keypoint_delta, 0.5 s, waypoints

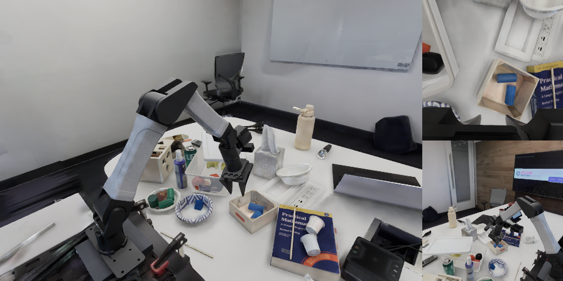R 72 545 668, 28 95 15, 85 -17 -50, 47. Camera 663, -2 44 90, 100 4 0

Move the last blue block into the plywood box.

R388502515480473562489492575
